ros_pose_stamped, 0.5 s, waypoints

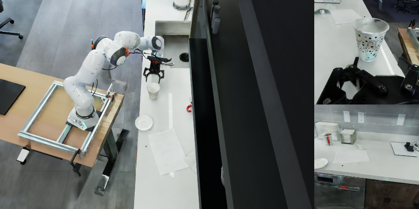R 364 343 64, 15 -91 -39, -98 -18 4, 88. Camera 758 -748 1570, -17 52 -84, 95 31 0
pose: {position: {x: 0.3637, y: 0.3435, z: 0.0643}, orientation: {x: 0.648, y: -0.524, z: 0.412, w: 0.368}}
gripper: {position: 0.0876}

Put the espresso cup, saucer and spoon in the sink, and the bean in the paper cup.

pose: {position: {x: 0.3735, y: 0.3501, z: 0.0644}, orientation: {x: 0.653, y: -0.525, z: 0.425, w: 0.342}}
gripper: {position: 0.0873}
